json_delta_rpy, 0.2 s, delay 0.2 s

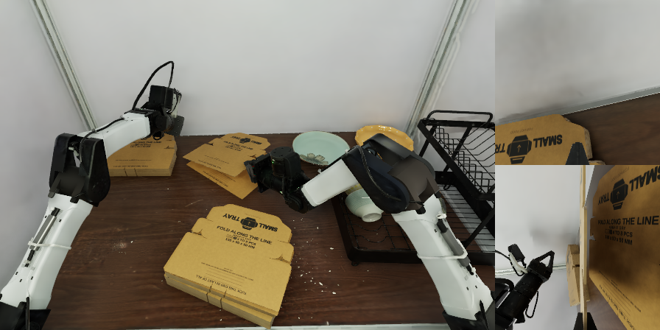R 497 -6 77, 78 58 -22, -16 -16 -97, 2. L 690 259 102, 83 9 -55, -11 -94 -31, 0. Camera -191 -15 654, 76 1 -65, 0 -100 -2

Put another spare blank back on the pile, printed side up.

{"right": {"position": {"x": -15.0, "y": -7.0, "z": 33.2}, "rotation": {"roll": -0.8, "pitch": 0.9, "yaw": 1.2}, "grip": 0.00}}
